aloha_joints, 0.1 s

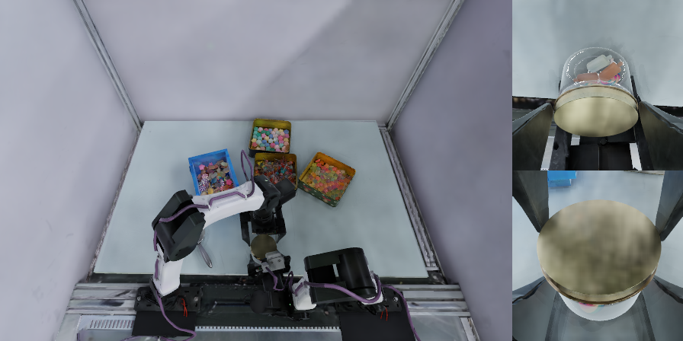R joints 95 116 32 48 81 38, 137 8 24, 97 22 -10, 22 -98 -2, 81. L joints -55 112 86 -66 -1 -62, 170 12 72, -2 3 -100, 12 -99 -3, 83. Camera -159 30 951, 56 0 -83, 0 -100 0
[-0.952, 1.951, 1.492, -1.160, -0.009, -1.080, 0.99, 1.663, 2.032, 0.550, 0.831, 1.407, 0.660, 0.96]

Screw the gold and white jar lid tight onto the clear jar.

[-0.985, 2.007, 1.531, -1.153, -0.027, -0.826, 0.76, 1.664, 2.023, 0.547, 0.790, 1.391, 0.666, 0.82]
